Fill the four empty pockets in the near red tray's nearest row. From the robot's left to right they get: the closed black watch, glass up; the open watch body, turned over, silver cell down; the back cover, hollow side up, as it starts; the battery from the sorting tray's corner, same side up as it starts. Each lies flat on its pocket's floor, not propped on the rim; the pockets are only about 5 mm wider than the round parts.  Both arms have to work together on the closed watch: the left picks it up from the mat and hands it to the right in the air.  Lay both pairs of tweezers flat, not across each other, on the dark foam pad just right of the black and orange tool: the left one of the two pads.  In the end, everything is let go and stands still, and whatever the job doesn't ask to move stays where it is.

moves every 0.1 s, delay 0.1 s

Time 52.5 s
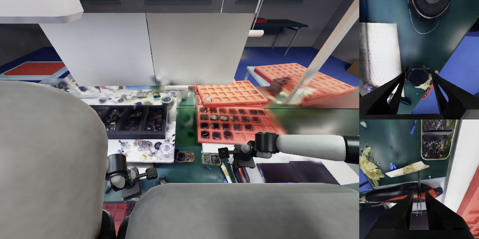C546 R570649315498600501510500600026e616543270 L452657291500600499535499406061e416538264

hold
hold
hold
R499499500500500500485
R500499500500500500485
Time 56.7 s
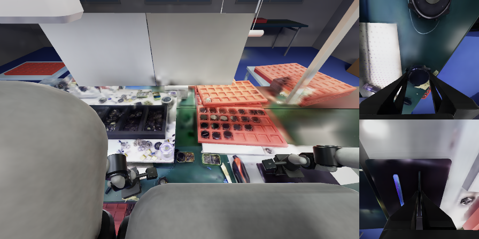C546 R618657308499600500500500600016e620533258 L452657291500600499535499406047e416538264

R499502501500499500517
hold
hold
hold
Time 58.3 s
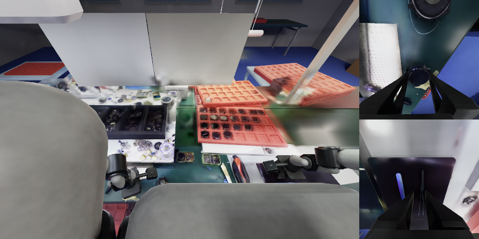C546 R619656306499600500499500600025e621532257 L452657291500600499535499406047e416538264

R500495494
R499491494
R499487494
R500484496
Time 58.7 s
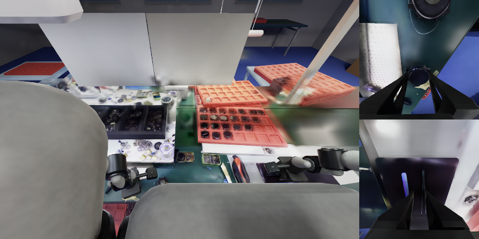C546 R618654304499600500499500600025e621530256 L452657291500600499535499406047e416538264

R501483497
R500488498
R499494497
R497498496
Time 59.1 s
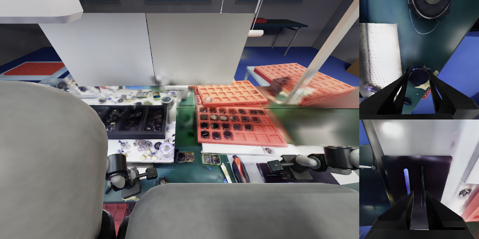C546 R619650304500600502499498600025e620527254 L452657291500600499535499406047e416538264

R497498496
R498498496
R498498497
R499498498
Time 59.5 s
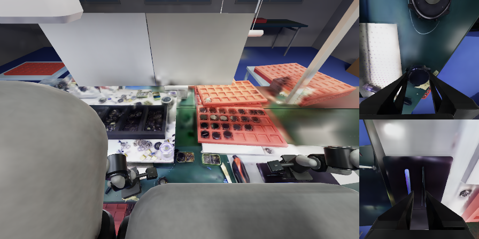C546 R619650303499600501499499600025e620526254 L452657291500600499535499406047e416538264

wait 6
R500501502
R501503503500499500500
R503506506500497499500
R503509509500496498500
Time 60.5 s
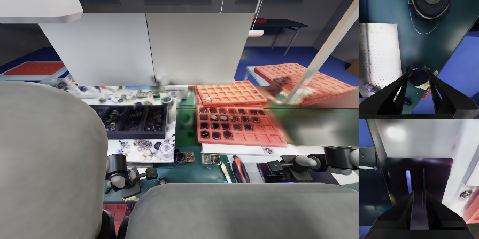C546 R618650304499600500497500600025e620527254 L452657291500600499535499406047e416538264

R504510509500497498500
R503510507
R503510503
R502509501
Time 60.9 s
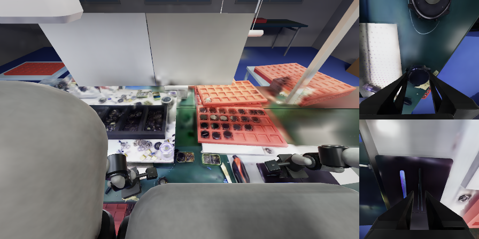C546 R619654306500600500495500600025e620530256 L452657291500600499535499406047e416538264

R501507501
R502504502
R503502503
R503501503
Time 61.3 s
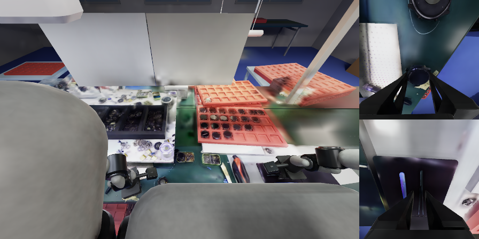C546 R619656305500600499495501600025e620532257 L452657291500600499535499406047e416538264

R503501502
R503500502
R503500503
R502500503
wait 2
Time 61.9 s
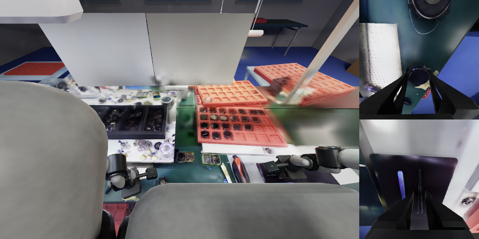C546 R619656306500600500495500600025e620532257 L452657291500600499535499406047e416538264

hold
hold
R501499500500499500485
R500499501500499500486
R500500500500500500481
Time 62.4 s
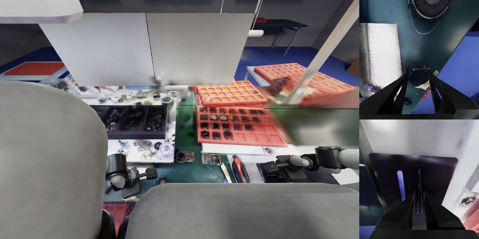C546 R620656306500600500494500600009e620532257 L452657291500600499535499406047e416538264

R499500500500500500490
R500500499500500500494
R500499500500500500494
R500499500500500500494
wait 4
R500498500
R500497500
R500495501505500500494
R500494503509500501494
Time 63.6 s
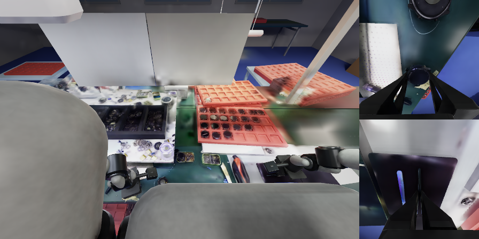C546 R620655308500600503494497600007e621532257 L452657291500600499535499406047e416538264

R501496502514500501494
R500499501516500501494
R497501498517499501494
R497501500517499501494
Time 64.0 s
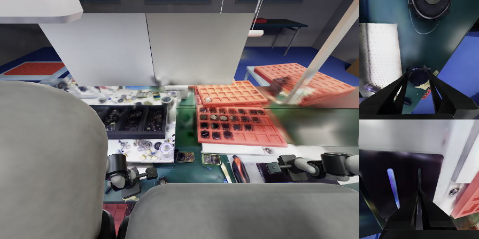C546 R620654310499597526494474596007e621531255 L452657291500600499535499406047e416538264

R499500502518500501494
R500500501518500501494
R501501499517500501494
R502502499516500501494
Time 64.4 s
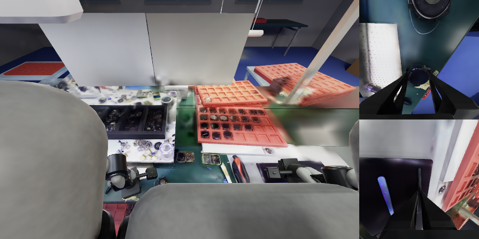C546 R618653312496586551494449586007e621534254 L452657291500600499535499406047e416538264

R502502500514500500494
R498503500512500501494
R498503500506500501494
R500505495
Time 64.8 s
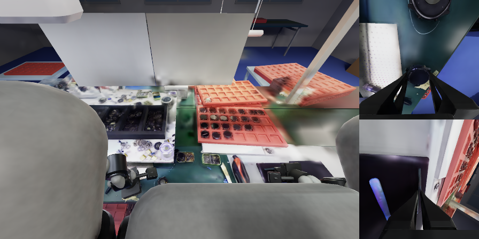C546 R619654314495576565495435576007e622538254 L452657291500600499535499406047e416538264

R502505494
R501504497
R500502499
hold
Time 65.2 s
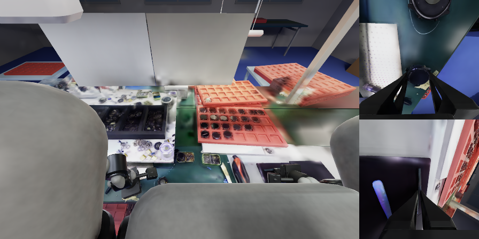C546 R618655313495577564496436577007e622539254 L452657291500600499535499406047e416538264

hold
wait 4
R501499499500500499514
R501498499500500499506
R501498498499500499505
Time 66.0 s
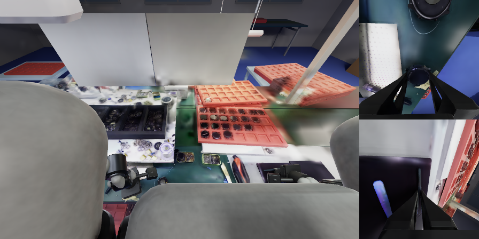C546 R619655313495577564495436576015e622539254 L452657291500600499535499406047e416538264

R500498496
R501498494498500500500
R500498493
R500496493497500500507
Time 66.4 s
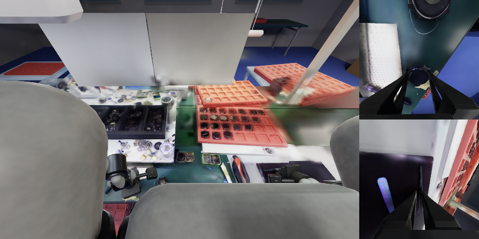C546 R620655310496578563495437578014e622538253 L452657291500600499535499406047e416538264

R498494494496500500507
R499489497492500500509
R500485498489500499505
R501481502487500499500
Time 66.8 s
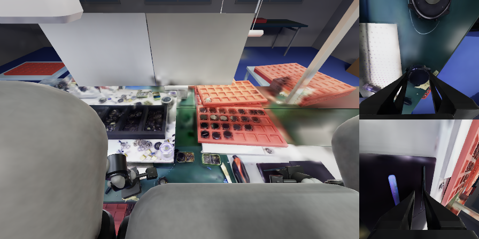C546 R619652308497585553494447585023e622532252 L452657291500600499535499406047e416538264

R501481503486501499500
R500487502492501500500
R498493503
R498498500
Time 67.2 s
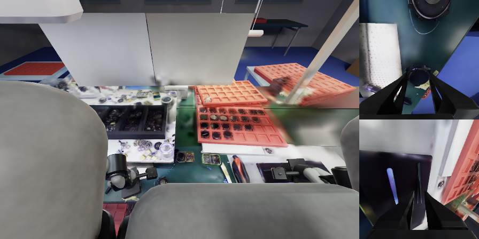C546 R620648309498589545494455589023e621527251 L452657291500600499535499406047e416538264

R498499500
R497499500
R498499500
R498498500
R498499500
hold
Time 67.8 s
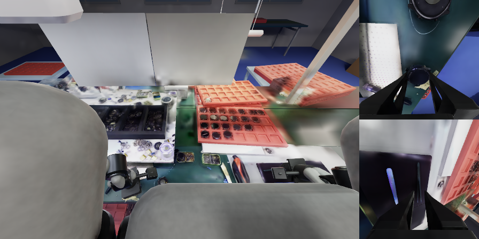C546 R620648309498589545494455589023e621527251 L452657291500600499535499406047e416538264

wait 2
R500500500497500500500
R500501500495500500500
R499501503490499500500
R499501506487499499500
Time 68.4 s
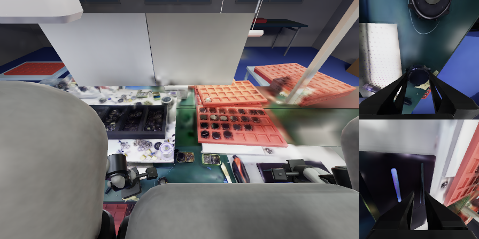C546 R620650307499594533494467594023e621527251 L452657291500600499535499406047e416538264

R499500511485499499500
R499502508484499499500
R499503508484499499500
R502503506484500498500
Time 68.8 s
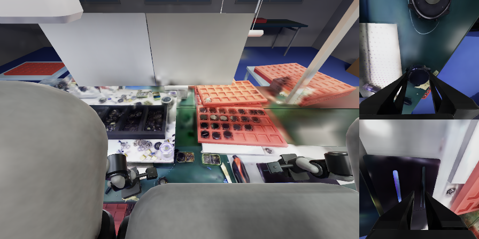C546 R619651309499599514493486599023e621529253 L452657291500600499535499406047e416538264

R500504506488500499500
R500505505492500499500
R502507502495500499500
R502506501
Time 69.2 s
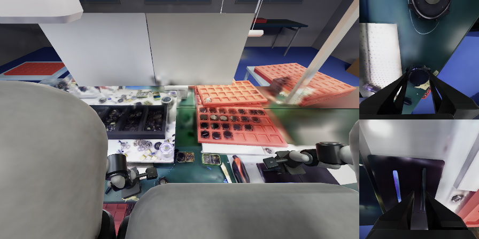C546 R618653310500600500492500600023e621532256 L452657291500600499535499406047e416538264

R503504501
R504504499
R504503500
R503501501
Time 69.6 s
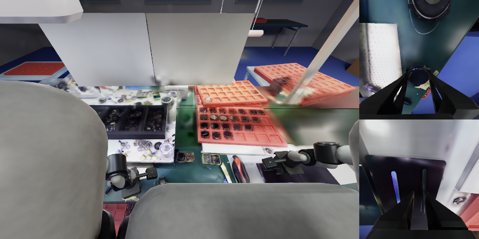C546 R618655310500600500492500600023e621533257 L452657291500600499535499406047e416538264

R503500502
R503500502
R503500502
R503500501
R503499500
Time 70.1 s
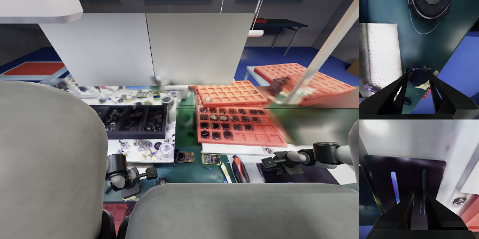C546 R618655310500600500492500600023e621533257 L452657291500600499535499406047e416538264

R502499500
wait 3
R501499498
R501500496
R500500495
R499500494
R499500495
R499501493
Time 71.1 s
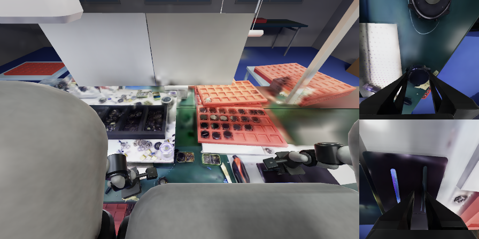C546 R620655310501600500493500600023e621533257 L452657291500600499535499406047e416538264

R498501494
R498501493
R498501494
R497501495
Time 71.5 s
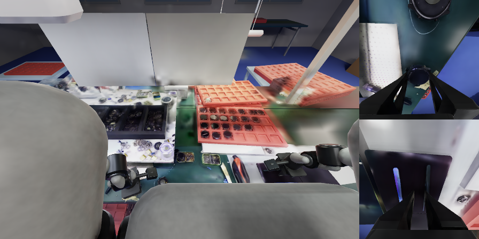C546 R620655308501600500493500600023e621533256 L452657291500600499535499406047e416538264

R497501497
R496501497
R497497498
R496493499
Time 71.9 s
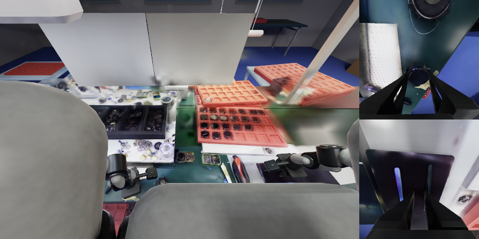C546 R620655307501600500493500600023e621532256 L452657291500600499535499406047e416538264

R498485506
R498478513
R499482511
R499491505
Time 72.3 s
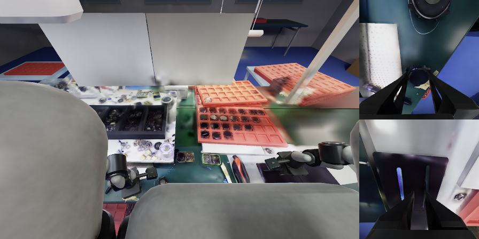C546 R619650310501600500492500600023e621530255 L452657291500600499535499406047e416538264

R499497500
R498498500
R497498500
R498499500
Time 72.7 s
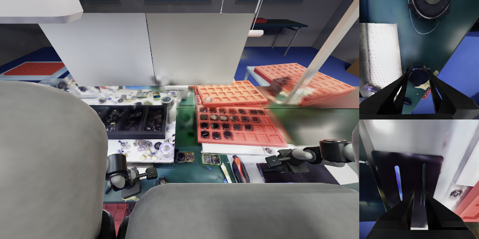C546 R620650310501600500492500600023e621530255 L452657291500600499535499406047e416538264

R498499500
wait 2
R499506501
R499512503
R499514504
R501514502
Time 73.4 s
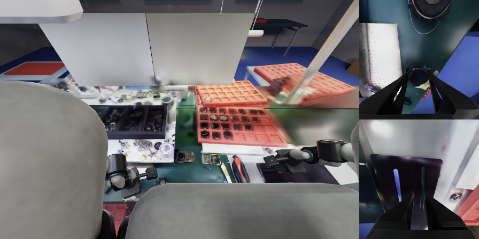C546 R618652310500600500492500600023e621531256 L452657291500600499535499406047e416538264

R502510501
R502506501
R502503499
R503501497
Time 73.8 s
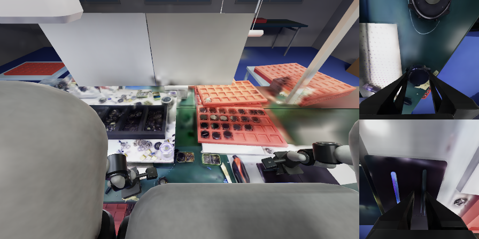C546 R618655310500600499492501600023e621534257 L452657291500600499535499406047e416538264

R503501495
R503500495
R503501494
R502501493
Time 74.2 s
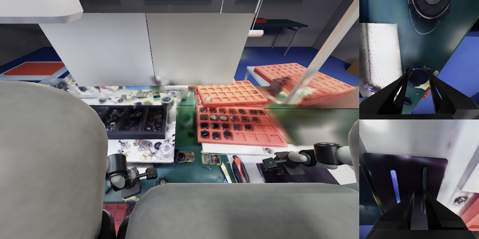C546 R619655310500600500493500600023e621533257 L452657291500600499535499406047e416538264

R501502493
R501502492
R501503493
R500503494
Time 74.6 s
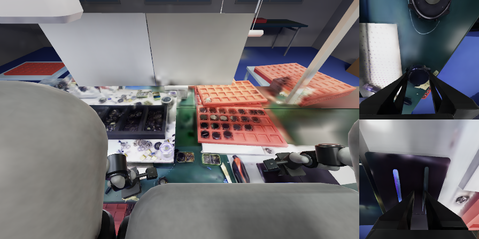C546 R619655308500600501493499600023e621533256 L452657291500600499535499406047e416538264

R500498496
R500494496
R500487501
R501481507
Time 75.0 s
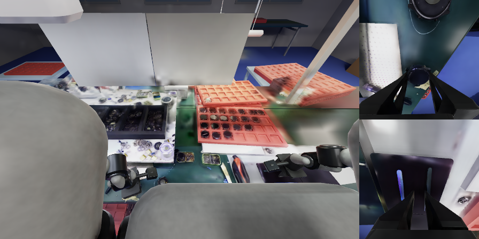C546 R619653307500600500492500600023e621531255 L452657291500600499535499406047e416538264

R501485507
R502493503
hold
hold
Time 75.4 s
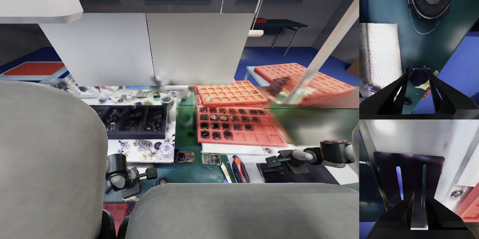C546 R620650309501600501492499600023e621529255 L452657291500600499535499406047e416538264

hold
R500504505500500500485
R500509510500500500485
R498512510500500500484
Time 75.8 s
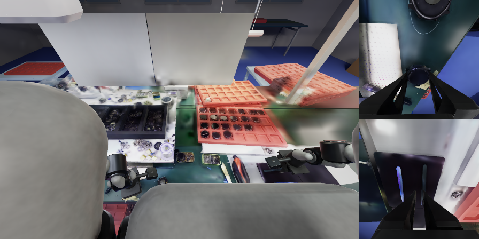C546 R619651311500600500492500600005e621530255 L452657291500600499535499406047e416538264

R499512506500500500494
R501510502
R503507500
R503504500
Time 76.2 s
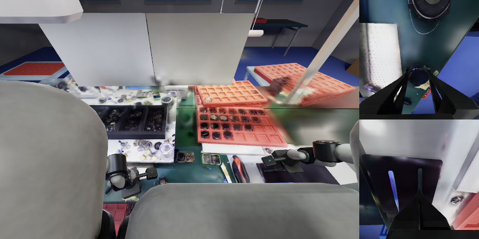C546 R618654311500600500493500600000e621534257 L452657291500600499535499406047e416538264

R502503500
R502503499
R502503499
R502503499
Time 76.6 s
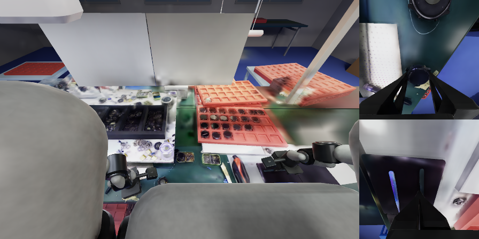C546 R618655311500600499492501600000e621534257 L452657291500600499535499406047e416538264

R502503499
R502502500
R502502500
R502501501
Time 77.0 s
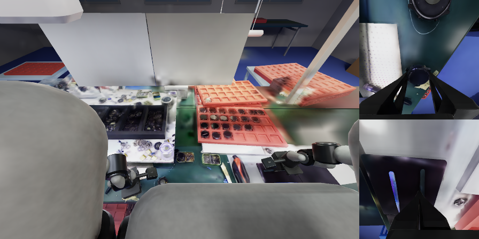C546 R618656311500600500492500600000e621534257 L452657291500600499535499406047e416538264

R502501501
R502501501
R502501501
R502501501
R502501501
R502500501
R502501500
R502501500
R502500500
R502500500
R502498500
R502496500
R502490500500500500514
R500485501500500500512
R501480503500500500535
R497479505500500500525
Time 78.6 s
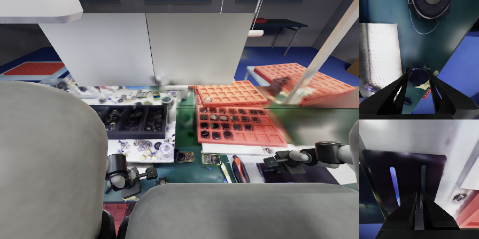C546 R620652311501600501493499600021e621532256 L452657291500600499535499406047e416538264

R498486502500500500515
R498494500
R499498498
R498499498
